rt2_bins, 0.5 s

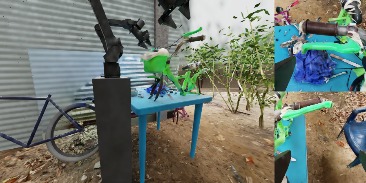R 348 -211 458, 76 0 -65, -1 -100 0, 86. L 355 204 453, 75 -2 -66, -2 -100 2, 86. Camera -13 -641 205, 29 94 -19, 96 -29 0

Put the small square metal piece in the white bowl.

0 128 128 128 128 128 128 1 110 127 123 130 146 127 0
